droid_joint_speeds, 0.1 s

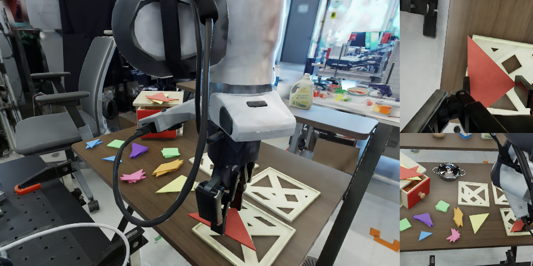R joints 5 29 -22 -132 27 159 38, 484 -186 49, 1 -2 -100, 98 22 1, 59. Camera 249 -348 318, 65 64 -41, 71 -70 4

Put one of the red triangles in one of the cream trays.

[-0.03, 0.10, 0.03, 0.05, 0.06, 0.02, 0.12, 0.79]
